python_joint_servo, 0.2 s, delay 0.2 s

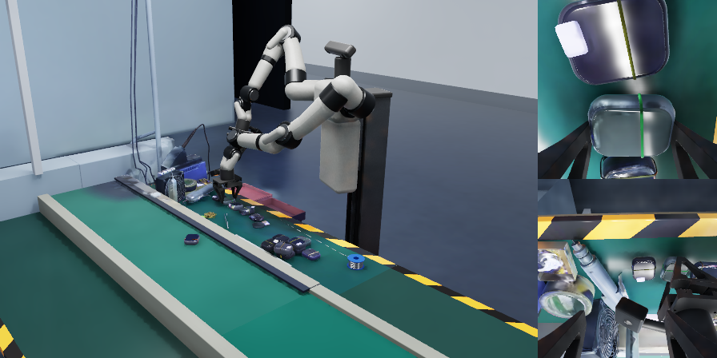R joints -5 138 -19 -148 -80 -19 1, 305 -312 182, 29 10 -95, -35 94 -1, 56. L joints -31 -29 -67 -51 -17 79 -46, 382 -185 21, -2 0 -100, -97 -26 2, 56. Camera 900 1768 842, -31 -89 -34, -94 33 0
right.servo_j([-0.095, 2.416, -0.330, -2.591, -1.404, -0.335, 0.024])
right.gripper.move(0.056)
left.servo_j([-0.539, -0.508, -1.171, -0.883, -0.304, 1.380, -0.799])
left.gripper.move(0.056)

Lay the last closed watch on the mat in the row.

right.gripper.move(0.057)
left.servo_j([-0.539, -0.516, -1.166, -0.866, -0.272, 1.370, -0.752])
left.gripper.move(0.074)
